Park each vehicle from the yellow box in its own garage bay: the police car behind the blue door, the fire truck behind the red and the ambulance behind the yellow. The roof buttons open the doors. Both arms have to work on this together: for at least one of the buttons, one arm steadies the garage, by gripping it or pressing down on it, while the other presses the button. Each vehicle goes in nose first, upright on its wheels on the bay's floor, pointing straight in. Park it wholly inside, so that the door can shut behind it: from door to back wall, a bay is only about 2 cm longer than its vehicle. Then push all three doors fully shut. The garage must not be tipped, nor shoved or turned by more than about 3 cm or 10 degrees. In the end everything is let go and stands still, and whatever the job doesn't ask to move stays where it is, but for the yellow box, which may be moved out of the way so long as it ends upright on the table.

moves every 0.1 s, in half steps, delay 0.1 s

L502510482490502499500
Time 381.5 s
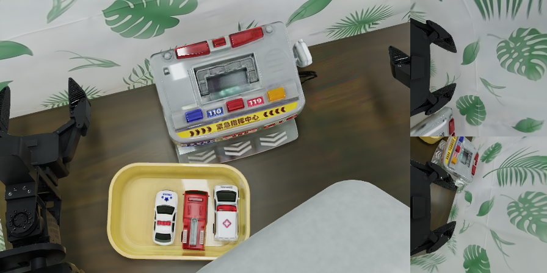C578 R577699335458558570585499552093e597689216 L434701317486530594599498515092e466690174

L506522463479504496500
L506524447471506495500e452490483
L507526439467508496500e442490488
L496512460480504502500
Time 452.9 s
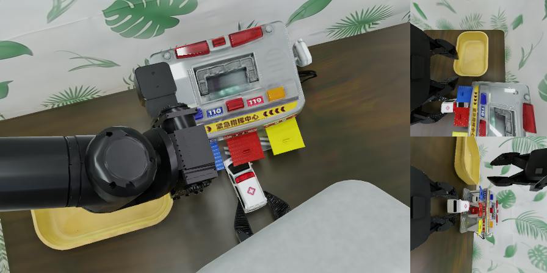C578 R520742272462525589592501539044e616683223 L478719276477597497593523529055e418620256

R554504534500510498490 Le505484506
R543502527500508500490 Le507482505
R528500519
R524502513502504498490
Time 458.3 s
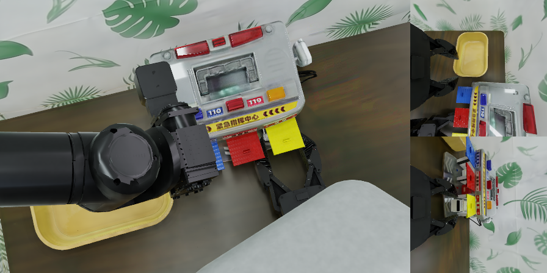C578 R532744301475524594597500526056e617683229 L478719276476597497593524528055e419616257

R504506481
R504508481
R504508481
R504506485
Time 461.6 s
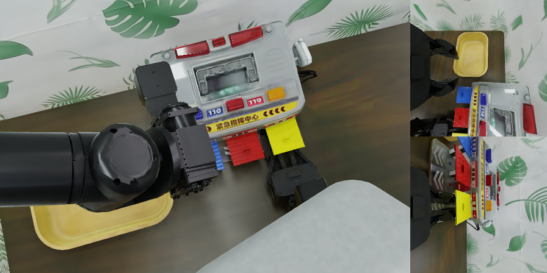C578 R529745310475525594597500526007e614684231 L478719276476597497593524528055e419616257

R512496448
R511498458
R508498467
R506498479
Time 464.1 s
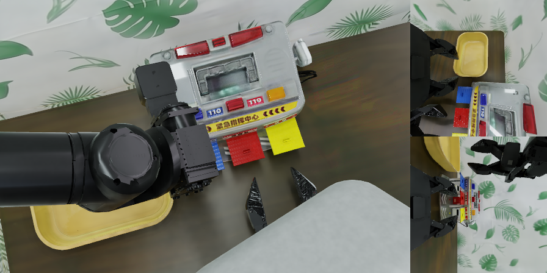C578 R527726282472496596596501528061e612683217 L478719276476597497593524528055e419616257

R491478549508502501500
R490500555502502500500
R488512552496502500500
R494538533490502497500
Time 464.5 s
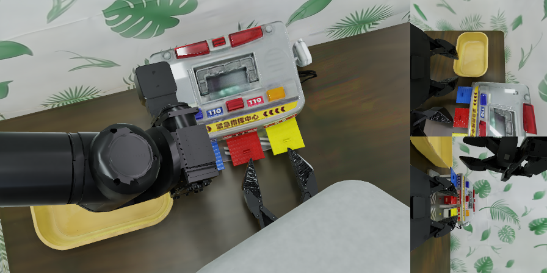C578 R525723291473492596596501527061e610684217 L478719276476597497593524528055e419616257

R498556516487500495500
R497570510483500492500
R495574513479500492500
R495548511485500496500
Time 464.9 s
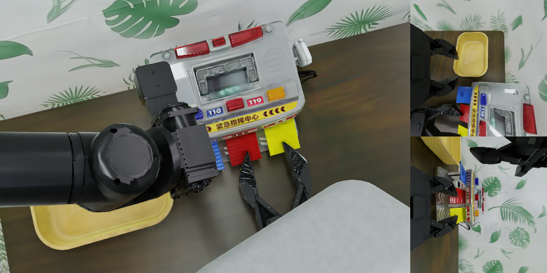C578 R524735294473504596596501527061e608686219 L478719276476597497593524528055e419616257

R493540527487500495500
R487546544481500496500e489506505
R486534558485500496500e487506510
R489516560490502497500
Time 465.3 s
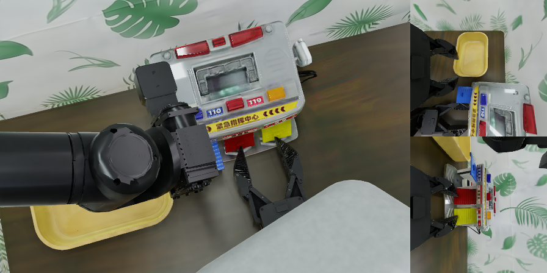C578 R522745299473517595596500528061e606687220 L478719276476597497593524528055e419616257

R490504551
R489494542
R492496523
R497496512
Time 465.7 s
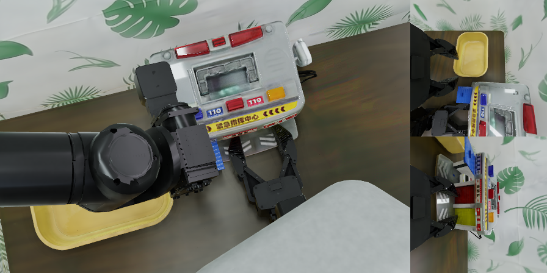C578 R520747307474520594596500527061e604688222 L478719276476597497593524528055e419616257

R508494479
R515490450
R511496454
R499496452
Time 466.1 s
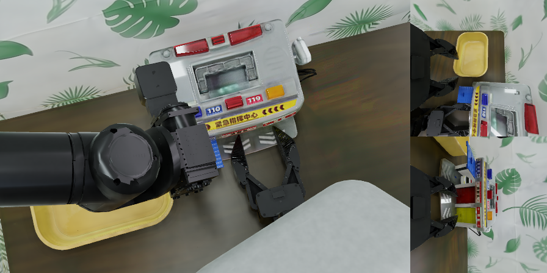C578 R522745302474520594596500527061e605687220 L478719276476597497593524528055e419616257

R490486445502500502500
R486492447
R476494450502500502500e482498468
R468490447e472502467
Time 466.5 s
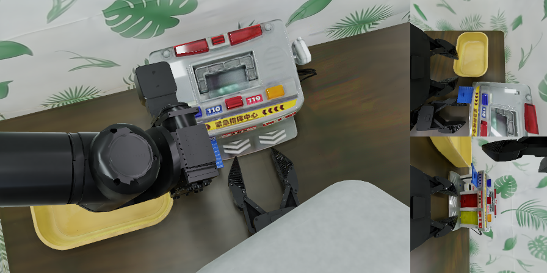C578 R520744293473519595596501527061e606686216 L478719276476597497593524528055e419616257

R465494441502500502500
R468484447506500501500
R468472447510500503500
R475448460517500506500
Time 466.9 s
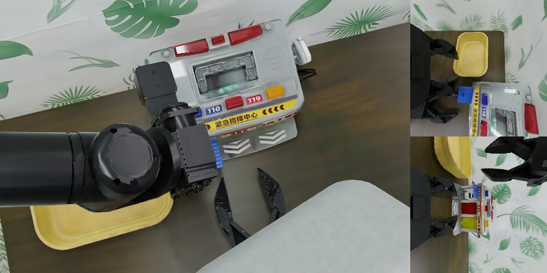C578 R513739282474513596596500527061e600687210 L478719276476597497593524528055e419616257

R485436477523498506500
R494432497525500505500
R497432506523500508500
R493450531517500506500
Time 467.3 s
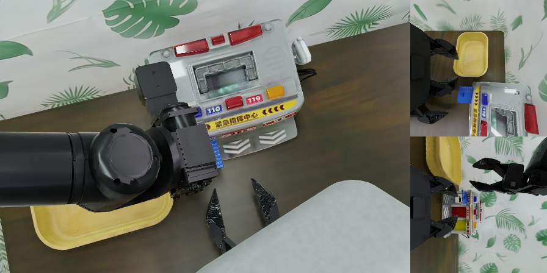C578 R510727277473497596596500527061e598687209 L478719276476597497593524528055e419616257

R489470547510500503500
R486494558504500500500
R486510558498502500500
R492536539492502497500e487512532
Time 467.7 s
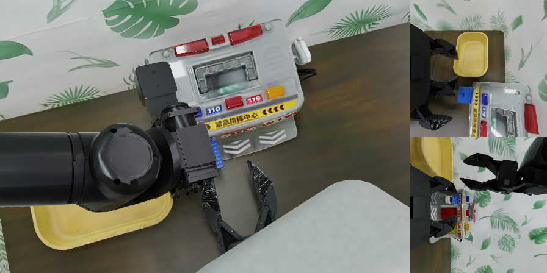C578 R508723285473492596596501527061e597688213 L478719276476597497593524528055e419616257

R496554521487500495500e491510525
R495568511483498494500
R495572511479500494500
R495550509485500496500
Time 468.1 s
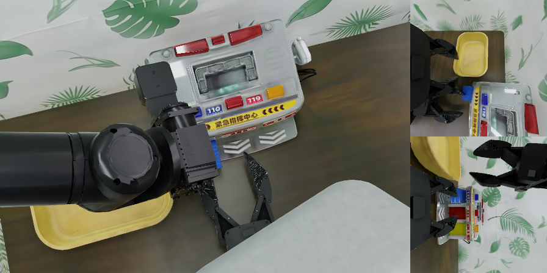C578 R507734289473503596596501527061e595690217 L478719276476597497593524528055e419616257

R493542527485500496500
R489548547481500494500
R492526539490500497500e497506530
R491510541494500499500e498508534
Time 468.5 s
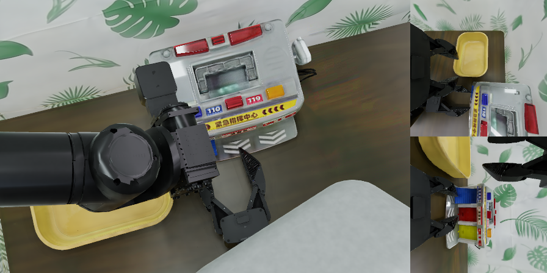C578 R506744294473516595596501527061e593690218 L478719276476597497593524528055e419616257

R483512548492500497500
R485502550
R489494542
R494498523
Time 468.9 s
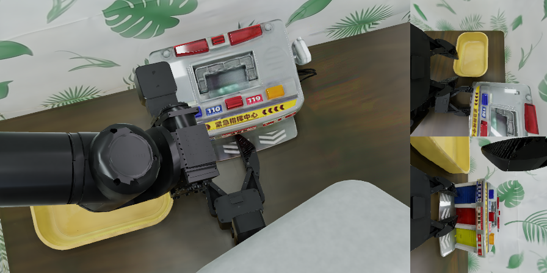C578 R504746301474521594596500527061e592692223 L478719276476597497593524528055e419616257

R497498512e500502516
R514494480e518496500
R525486453
R517492458
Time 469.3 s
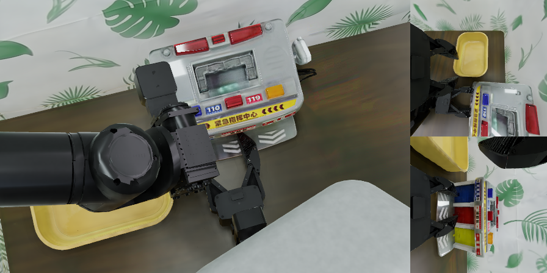C578 R505745301474520595597500526061e593691224 L478719276476597497593524528055e419616257

R515494458
R519488458
R523492449
R517494458
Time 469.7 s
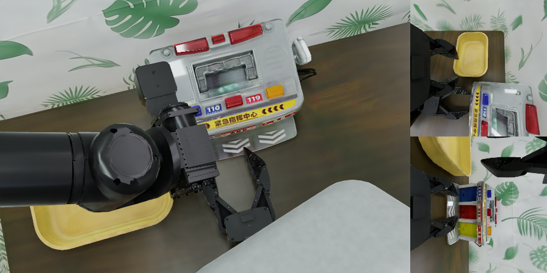C578 R509744292474520594596500526061e598690220 L478719276476597497593524528055e419616257

R511496475
R508496481
R510494483
R508496481
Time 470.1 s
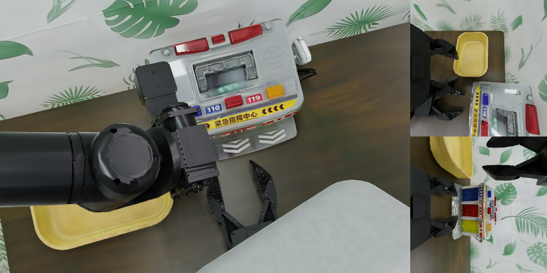C578 R511743286474520594596500527061e600688217 L478719276476597497593524528055e419616257

R506496485
R507496487
R507496489
R505498489
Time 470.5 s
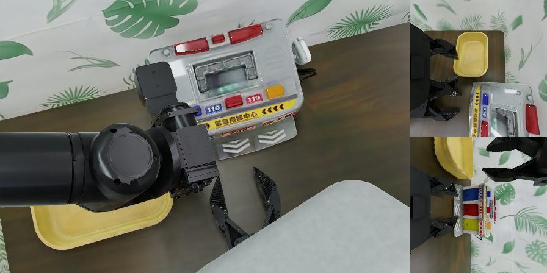C578 R513742283474520594596500527061e602688216 L478719276476597497593524528055e419616257

R505496489
R505498491
R502498496
hold
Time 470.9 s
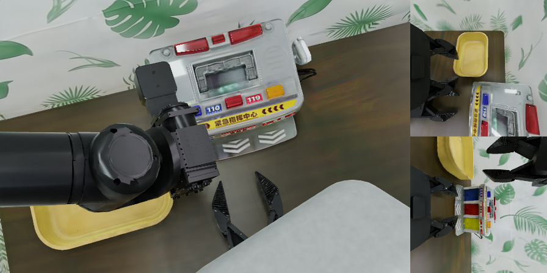C578 R513742282474520594596500527061e603687215 L478719276476597497593524528055e419616257

hold
hold
hold
hold
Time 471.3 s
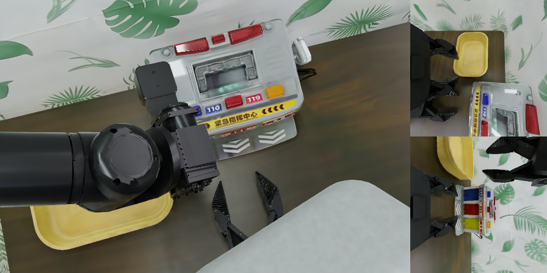C578 R513742282474520594596501527061e603687215 L478719276476597497593524528055e419616257

hold
hold
hold
hold
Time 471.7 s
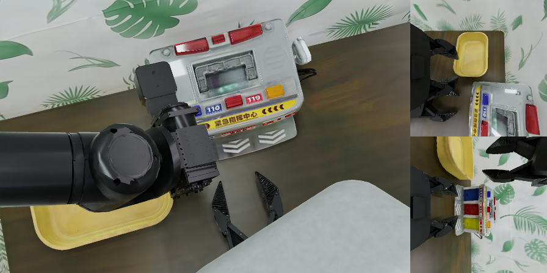C578 R513742282474520594596500527061e603687215 L478719276476597497593524528055e419616257

hold
hold
hold
hold
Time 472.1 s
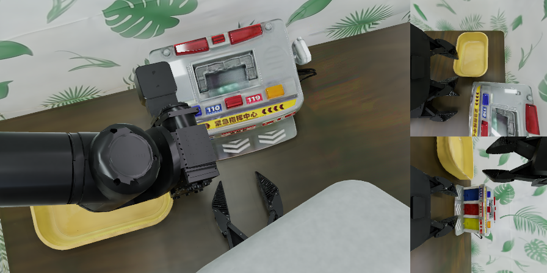C578 R513742282474520594596500527061e603687215 L478719276476597497593524528055e419616257

done
